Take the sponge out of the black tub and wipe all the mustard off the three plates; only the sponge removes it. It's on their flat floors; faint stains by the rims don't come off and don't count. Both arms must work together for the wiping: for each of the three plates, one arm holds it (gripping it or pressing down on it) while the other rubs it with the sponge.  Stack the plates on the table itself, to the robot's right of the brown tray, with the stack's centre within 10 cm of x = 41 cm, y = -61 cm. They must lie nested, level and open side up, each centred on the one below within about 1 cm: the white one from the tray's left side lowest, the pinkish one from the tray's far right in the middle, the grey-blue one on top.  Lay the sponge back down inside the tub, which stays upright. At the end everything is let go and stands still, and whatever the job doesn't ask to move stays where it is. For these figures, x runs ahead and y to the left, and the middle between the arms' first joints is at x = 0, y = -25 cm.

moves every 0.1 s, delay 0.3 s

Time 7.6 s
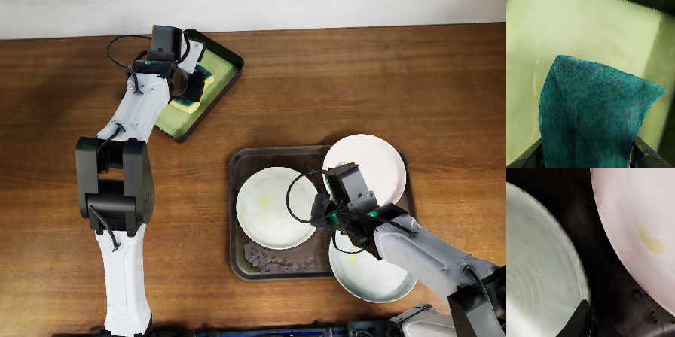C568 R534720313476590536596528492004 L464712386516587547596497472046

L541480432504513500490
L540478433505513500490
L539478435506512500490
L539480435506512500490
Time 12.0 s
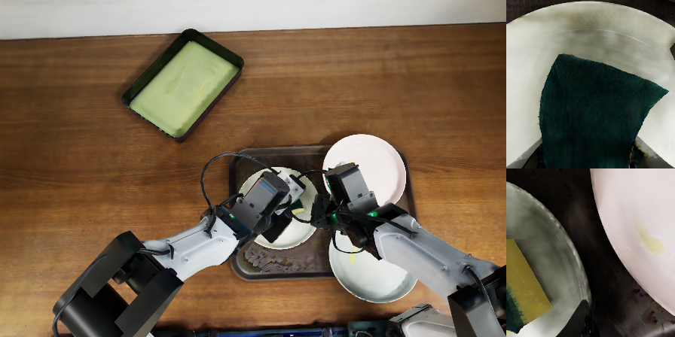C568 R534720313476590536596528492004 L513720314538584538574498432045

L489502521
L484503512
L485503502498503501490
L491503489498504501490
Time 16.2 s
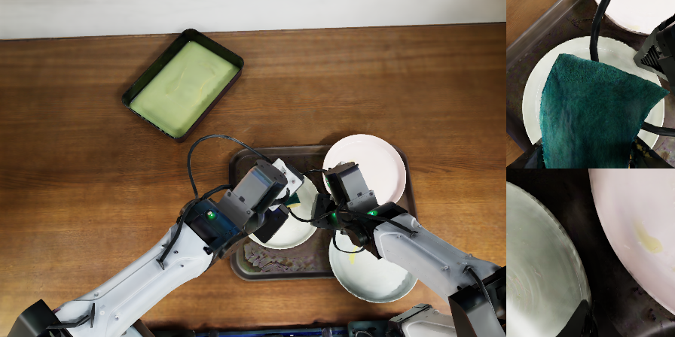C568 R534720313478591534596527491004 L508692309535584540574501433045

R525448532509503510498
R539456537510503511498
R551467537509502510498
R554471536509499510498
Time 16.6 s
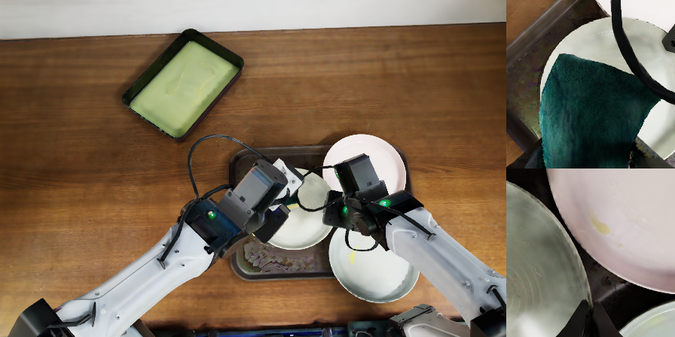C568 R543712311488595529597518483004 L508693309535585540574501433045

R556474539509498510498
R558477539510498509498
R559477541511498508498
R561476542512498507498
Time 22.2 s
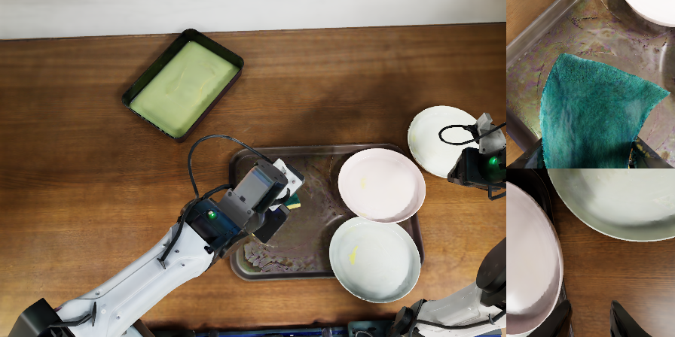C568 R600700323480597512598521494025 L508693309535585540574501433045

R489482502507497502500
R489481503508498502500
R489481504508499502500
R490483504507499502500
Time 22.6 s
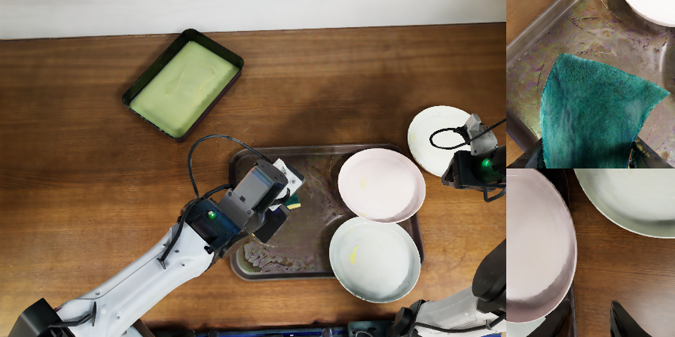C568 R597700321480597510598520501025 L508693309535585540574501433045

R492489503505499503500
R494495502502500503500
R497498501
R499499501
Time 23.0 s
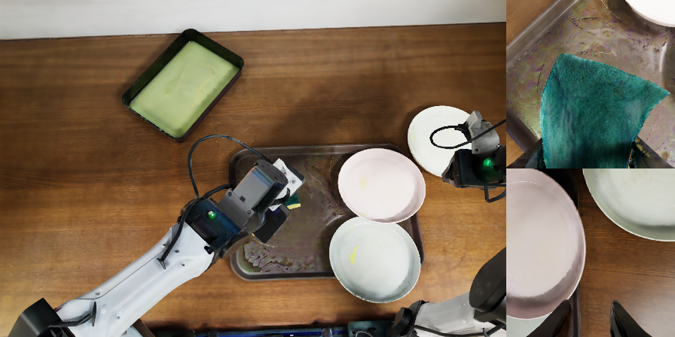C568 R595696322480597515598519503025 L508693309535585540574501433045

hold
hold
hold
R497510504 L508500502499501499490
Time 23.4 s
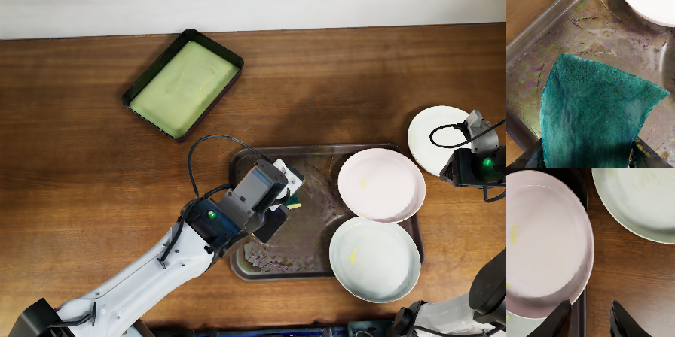C568 R594695322478596516598522504025 L508693309535585540574501433045

R493520507501500499500 L517501504
R489535509 L538502509497504498490
R487544509 L556502513496506496490
R489543506497503501500 L570502517495507495490
R492540502495504502500 L576502516495508494490
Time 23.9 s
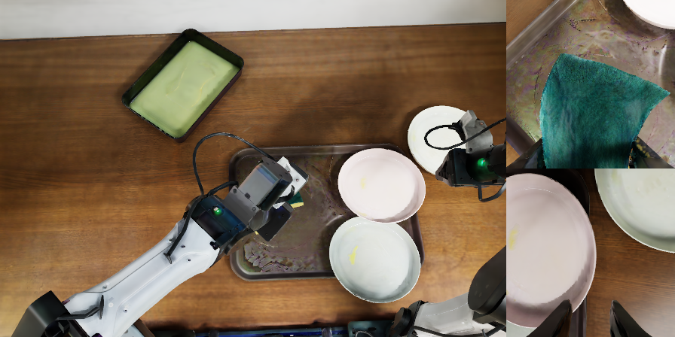C568 R593698324479596518598521506025 L511694310535585539573501432045

R496533501496504501500 L579502515494509493490
R498529503496503501500 L578503514493509493490
R499524503496503501500 L574504513493509494490
R501520504496503501500 L572503512493509494490
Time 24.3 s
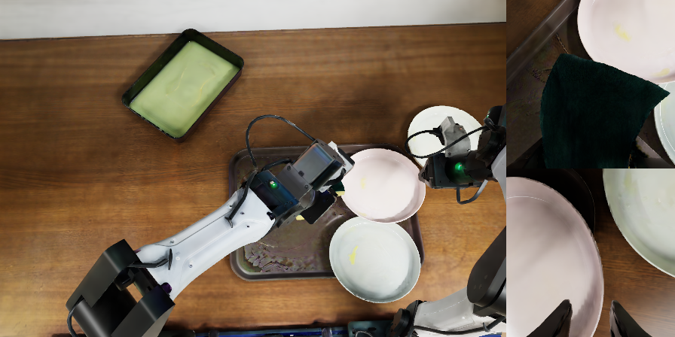C568 R589709327479596520598520507025 L533695318540586533568497427045

R501515502497502500500 L556502507494507495490
R502512501497502500500 L541501503495506495490
R502510501498502500500 L522500498496504496490
R502510500498502500500 L512499497497502497490
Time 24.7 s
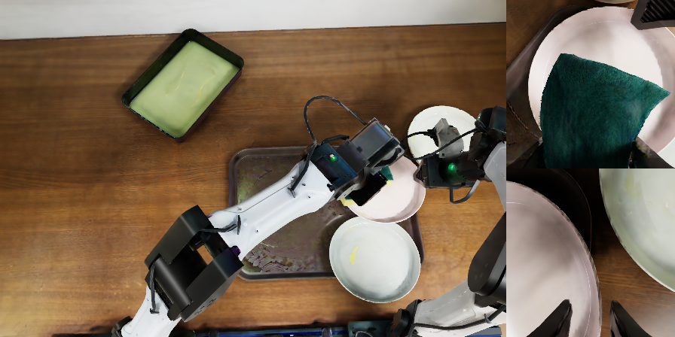C568 R588714328478596519598521506025 L557697324545586524561490422045

R502509500497502500500 L506500496497502498490
R502510499497502500500 L505501496498501499490
R502508500 L504503495
R502504501 L503504495
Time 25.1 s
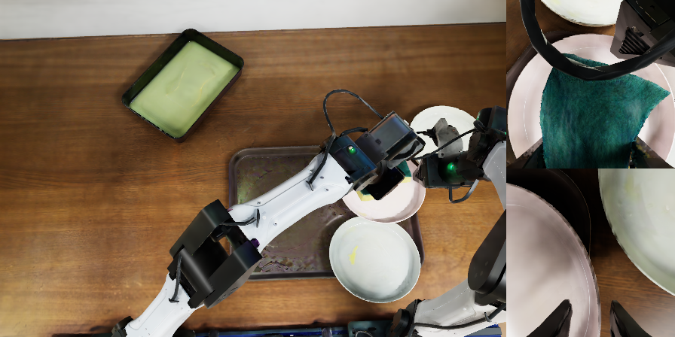C568 R588714329478596519598521506025 L564697325548585522559487420045

R502501500 L503503496
L502503497
L501502499
hold
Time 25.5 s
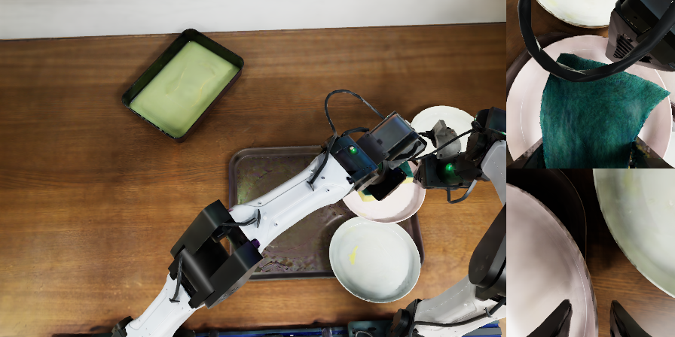C568 R588716328478596517598522504025 L565697325549585521558486420045

hold
hold
R500500501500500500475
R500500501500500500475
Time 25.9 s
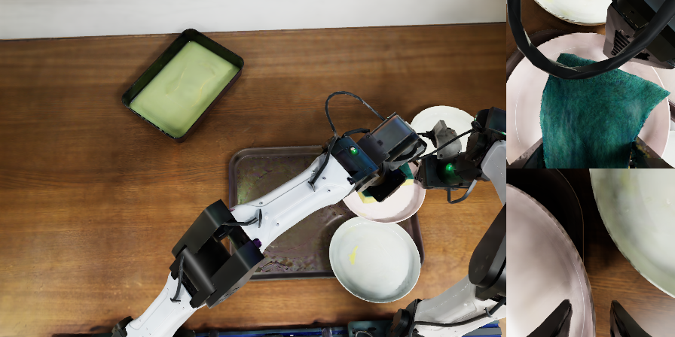C568 R589716328479596517598521504025 L565698324549585520558485420045

R500500501500500500493
hold
hold
hold
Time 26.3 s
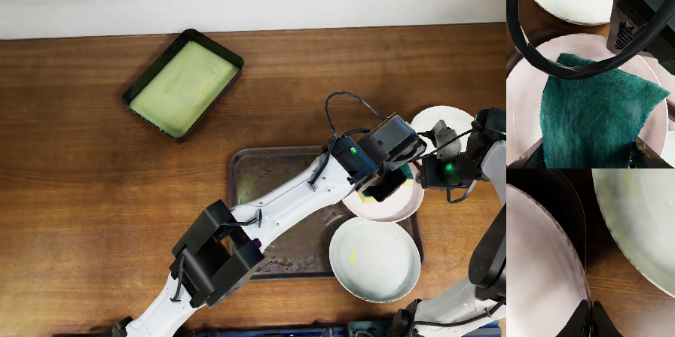C568 R588716328478596517598522504004 L565698324549585519558485420045

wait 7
L501506504499500499490
L502512508
L503527515
L504539520497501499490
L501542519
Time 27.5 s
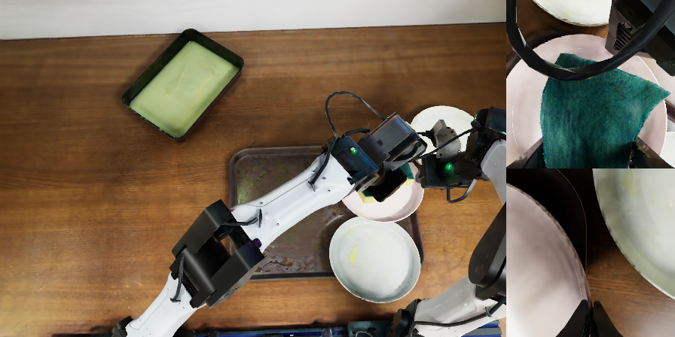C568 R588716329478596517597522504004 L566698324550585520558485420045

L499540516
L499528508
L498523501
L495520498
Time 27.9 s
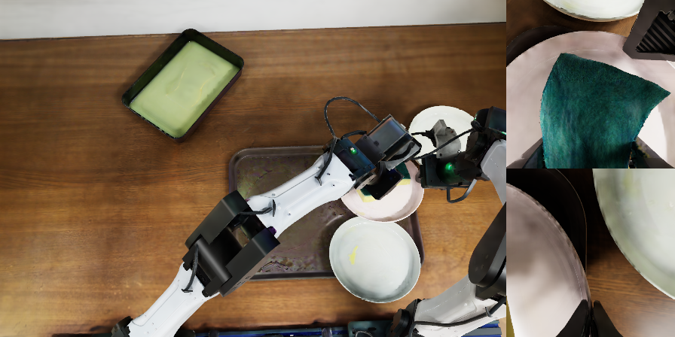C568 R588716329478596517597522504004 L568710329551584518558482421045

L493521496498501502490
L486521495498501503490
L481520495497501504490
L484514488497501504490
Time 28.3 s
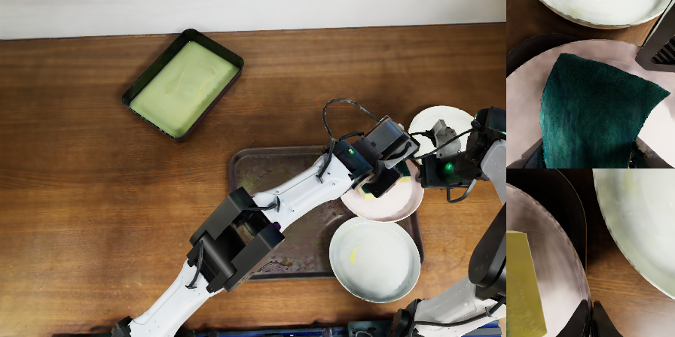C568 R588716329478596517597522504004 L570713331553582519558481420045

L491502484
L497501482499501503490
L503500482498500503490
L508501489498500503490
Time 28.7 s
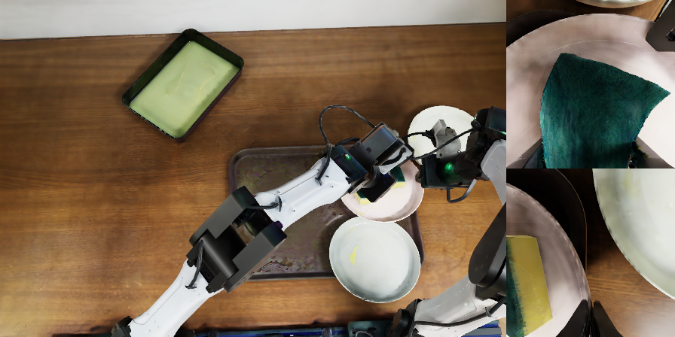C568 R588716329478596517597522504004 L568717329552583518558481420045

L512500495498501502490
L508504507
L499508517499500502490
L490509517
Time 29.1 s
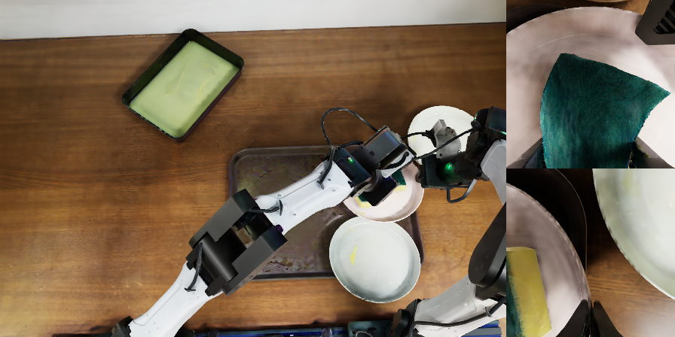C568 R588716329478596517597522504004 L569716327551584518558482420045

L483509516
L479508507
L477508497499501503490
L484504484498502503490
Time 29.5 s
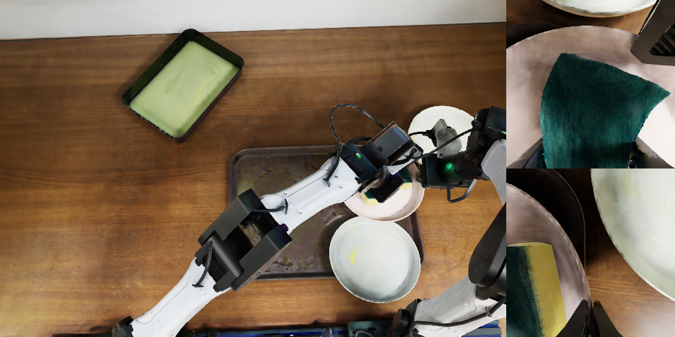C568 R589716329478596517598522504004 L572716329551584517558482420045

L487502478498501504490
L497502479498501504490
L504501481498500504490
L509501488498501503490
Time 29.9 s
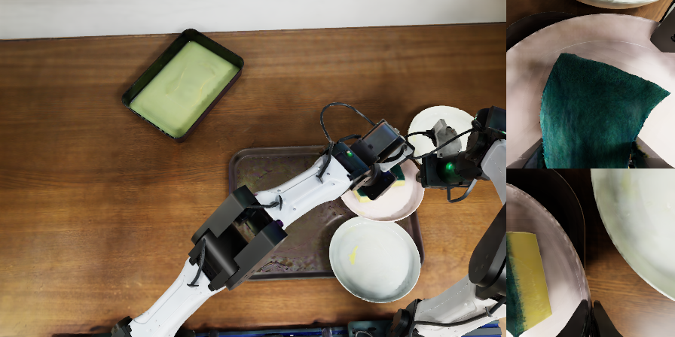C568 R589716329478596517598522504004 L568717330551584517558482420045

L513501494498501502490
L508506507
L499509517
L491509516499501502490
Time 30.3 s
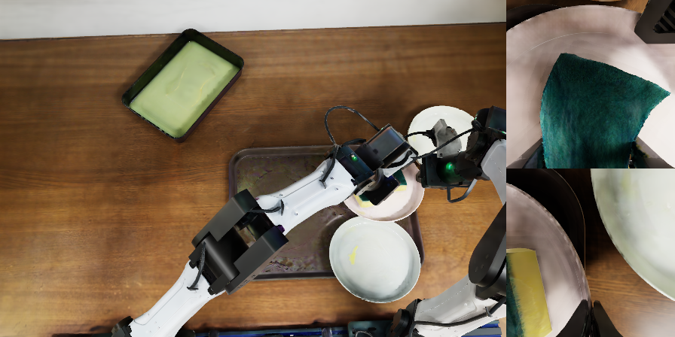C568 R589716329478596517598522504004 L570716327549586517558483420045

L483510514
L479508505499501503490
L477508497499501503490
L485506488498501503490
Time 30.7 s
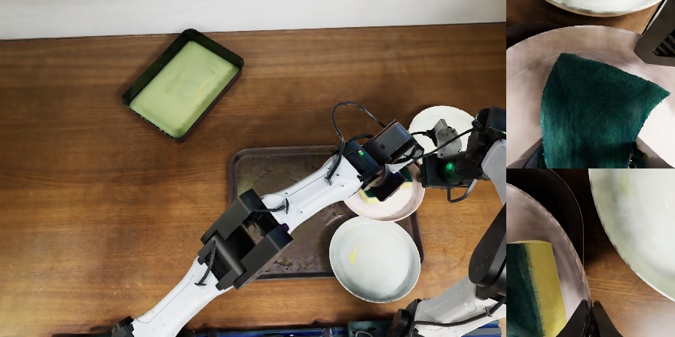C568 R589716329478596518598522503004 L572716329549586516558482420045

L491503482498501504490
L494496486498501504490
L492488489498500504490
L492469489499500503490
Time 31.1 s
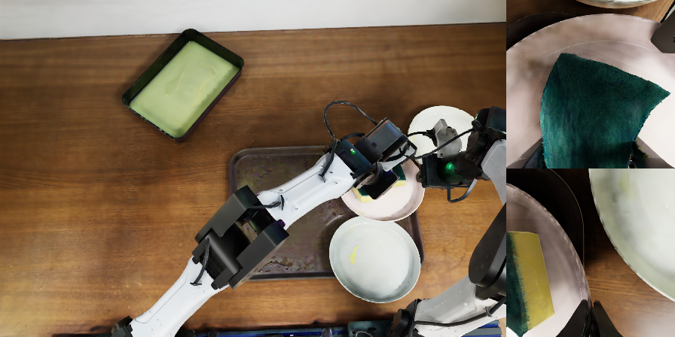C568 R589716329478596518598522503004 L569717330549585516558482420045

L494452490
L491434487503500498490
L490419487507500495490
L488421488508499494490
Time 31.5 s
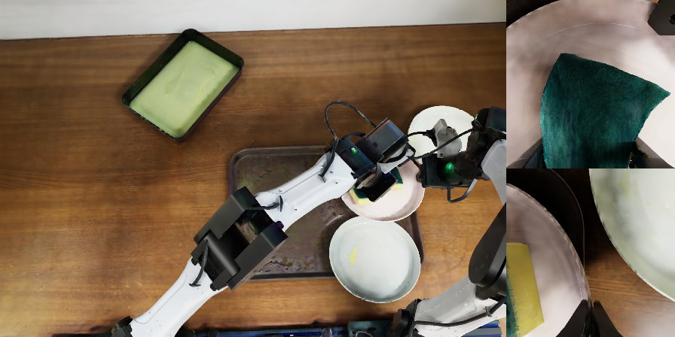C568 R589716329478596518598522503004 L566716327545589513558482421045

L485437488506499496490
L486470491
L488494494500498503490
L490502495499498504490
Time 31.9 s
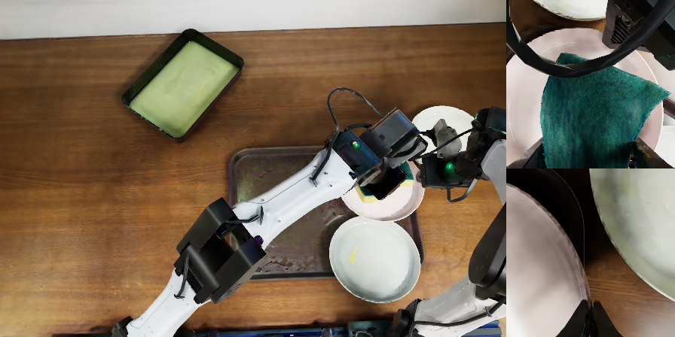C568 R589716329478596518598522503004 L565695323549586516556483419045

L491501496500499503490
L492499497
L493499497
L494496498
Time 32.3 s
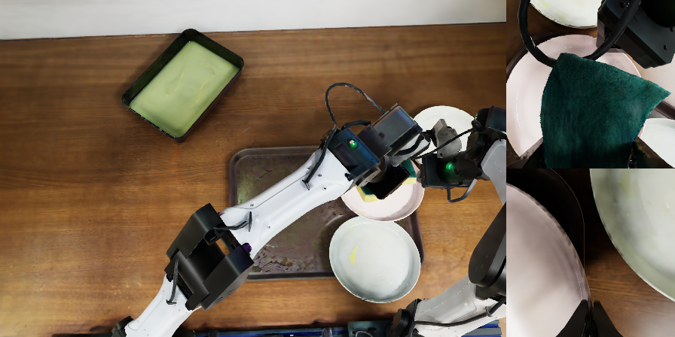C568 R589716329478596518598522503004 L564690322549585517557483419045

L496493499
L498493499
L499494499
L499498499
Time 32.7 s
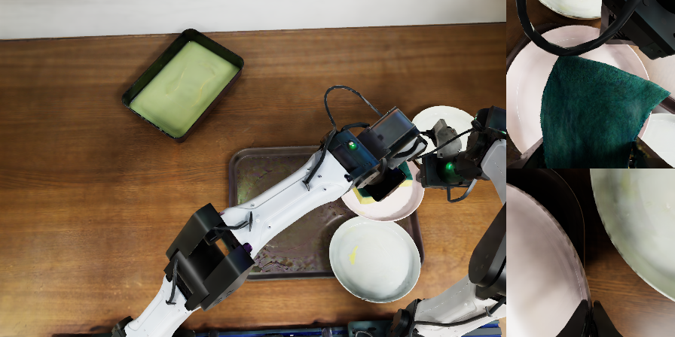C568 R589716329478596518598522503004 L562692322547586517558484420045

hold
L500502500
hold
hold
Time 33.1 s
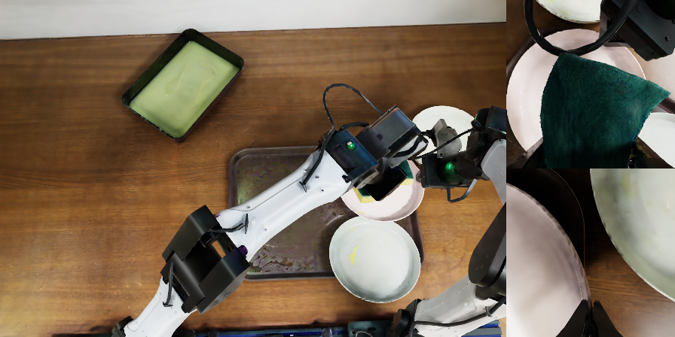C568 R589716329478596518598522503004 L562690322548586518558484420045

R500495501 L495501496
R501490502 L491501491500501500490
R504476506 L479499480500504500490
R507462510502501499498 L470494472501506499490
R523455523508505499498 L458492461501509499490
R536452533513510501498 L452492454501512499490
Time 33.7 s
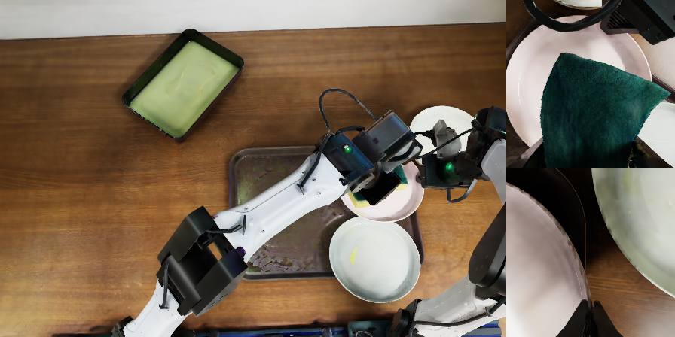C568 R588716328478596515597522503004 L559692319546587516558484420045

R556461539516516503498 L448495449500514499490
R570474541517521505498 L449497449500514499490
R572488540515522507498 L455499454500514498490
R570492541516522507498 L462499459500513498490
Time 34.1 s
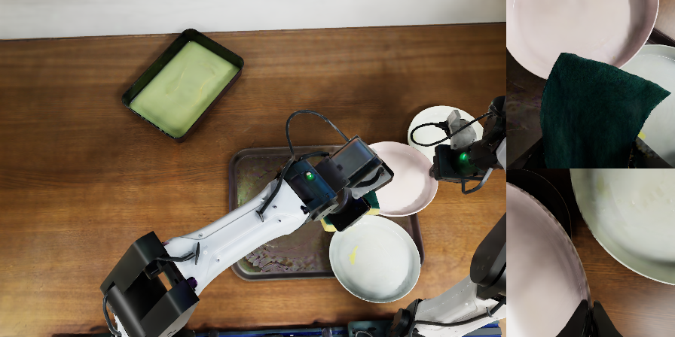C568 R596707330482597515598518498004 L542690305545588514553486416045

R559495539515518507498 L474501470500510498490
R550499536515515507498 L483502479499508499490
R533499529512510506498 L493504488499506500490
R521497523511506506498 L498505493498505500490
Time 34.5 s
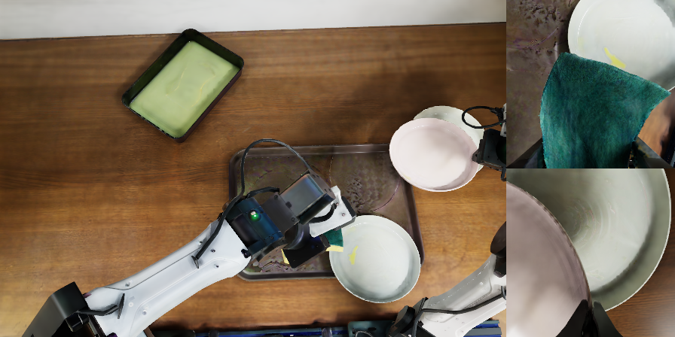C568 R620708339487596526595519477004 L526689290547588509544486411045

R512489519510503504498 L501504496498504500490
R510484518511502503498 L501503497498503500490
R508483516510502503498 L502503497498503500490
R508483515510502503498 L502503498498503500490
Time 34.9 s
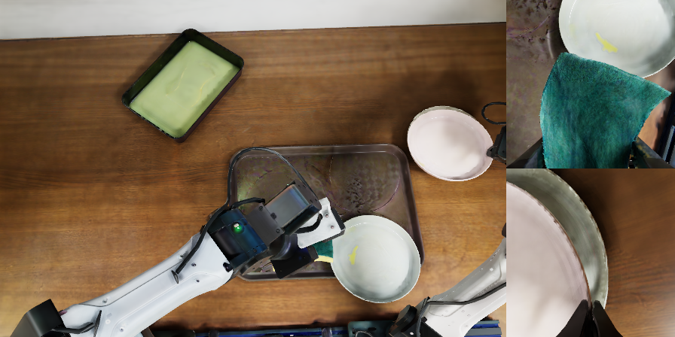C568 R629714343487594531592523469004 L522688287548587508540487409045

R508483515509502503498 L502503498
R507483515509502503498 L502503499
R505486512508502503498 L501503500
R501491508506501503498 L501503501
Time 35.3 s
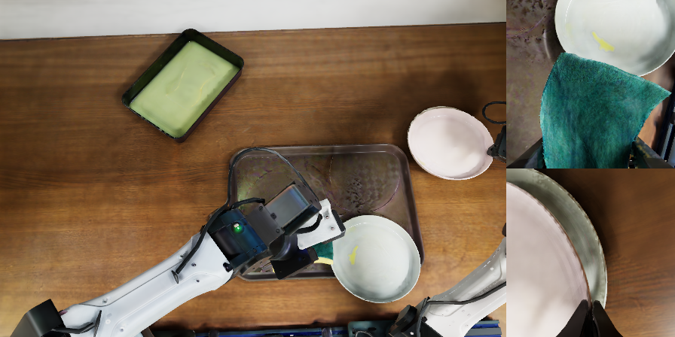C568 R630713344487594532592523469004 L522688286548587507538486409045

R499495505504500503498 L501502501
R499496503
R500498502 L501499502
L501498502
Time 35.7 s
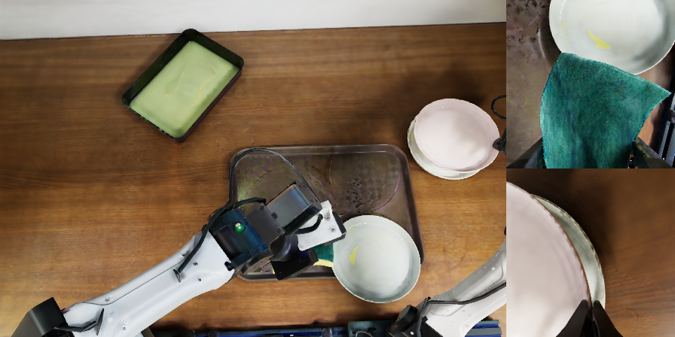C568 R631710347486592538591527469004 L522689285548588505537485408045

L501498502
L501498502
L501497502
R500505499 L501498502
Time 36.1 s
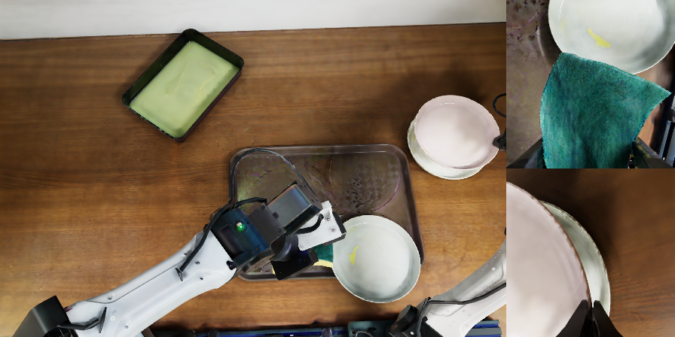C568 R631710348485590540591529470004 L522690285547588504537485408045

R500510499501500501498 L501497502
R499519498501500502498 L501497502
R496528495500500505498 L501498502
R492530491498500506498
R490525491497500505498
R490516492498499504498
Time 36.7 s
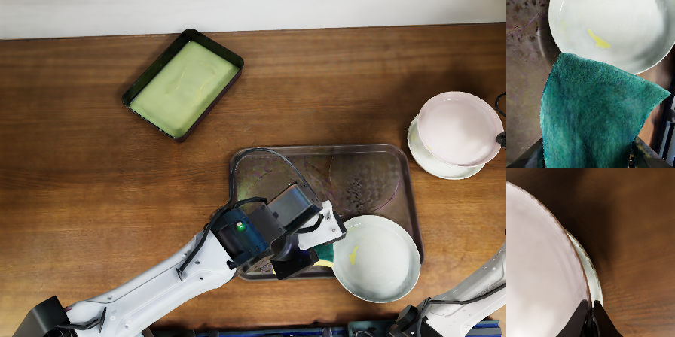C568 R633710350487589544591528471004 L523689286548588505537485408045

R492510494498499503498
R492509493498499503498
R492510493498499502498
R492510493498500502498
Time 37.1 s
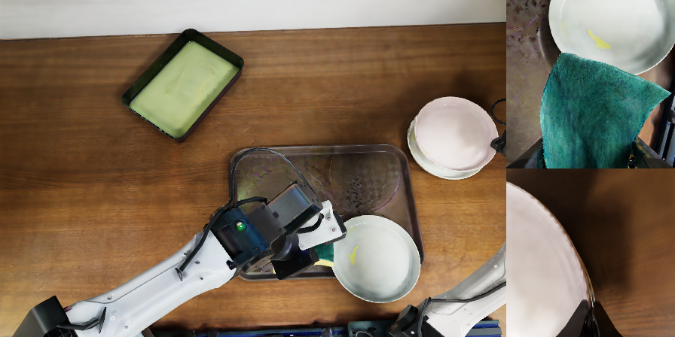C568 R633715349485589544591530470004 L523689286548588505537485408045

R492510493497500502498
R494506494498500502498
R497502498
R497501498
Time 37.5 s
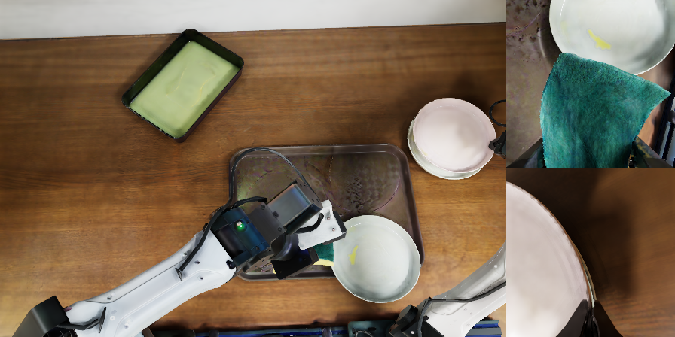C568 R632716348484589543590531470004 L523689286548588505537485408045

hold
hold
R499500499500500500523
R499500499499500500523
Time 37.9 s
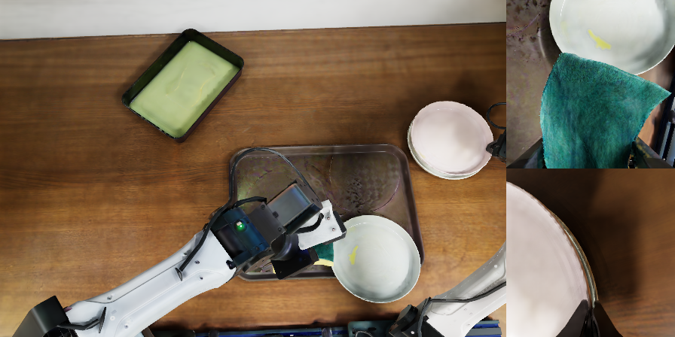C568 R631717348483589543590532470004 L523689286548588505537485408045

R500500499499500500515
hold
hold
hold
